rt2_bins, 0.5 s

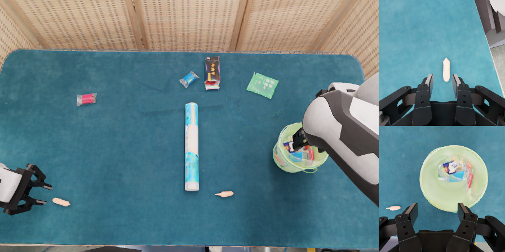R 411 -292 196, -7 11 -99, 8 -99 -11, 62. L 215 426 93, -4 -29 -96, -99 16 -1, 32. Camera 169 8 872, 36 3 -93, 12 -99 1

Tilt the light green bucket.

0 152 97 137 126 117 187 70 129 129 138 128 128 128 159
